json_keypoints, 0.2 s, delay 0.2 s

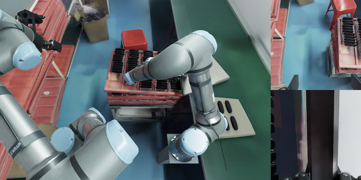R 471 -375 32, -5 -99 -16, 0 -16 99, 39. L 373 363 404, 45 -1 -89, -1 -100 1, 88. Camera -130 -41 936, 48 1 -88, 1 -100 -1
{"right": {"points": [476.5, -256.3, 51.3, 470.6, -370.0, 3.2, 470.4, -379.3, 61.5]}, "left": {"points": [318.8, 364.6, 510.7, 372.4, 309.4, 404.1, 373.1, 416.9, 403.0]}}

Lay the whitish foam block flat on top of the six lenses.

{"right": {"points": [443.1, -267.4, 86.6, 428.9, -386.3, 73.1, 428.9, -386.8, 93.4]}}
